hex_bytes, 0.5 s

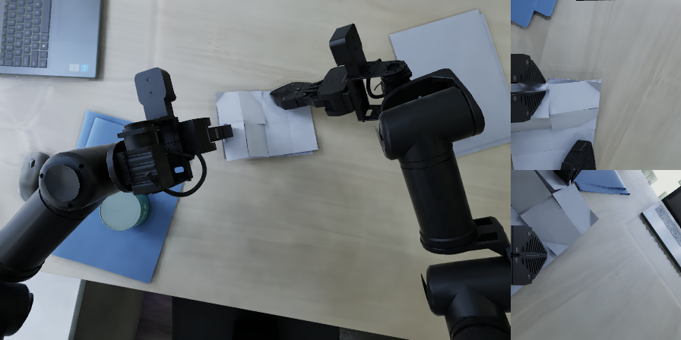R 47 696 195, -76 64 10, 45 41 80, 0. L -71 658 110, 28 93 22, 94 -32 15, 9. Camera 718, 0 100 5, 100 0 0

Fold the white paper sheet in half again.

7F9800800800800800FFF834AA26C76847F47BEFFF
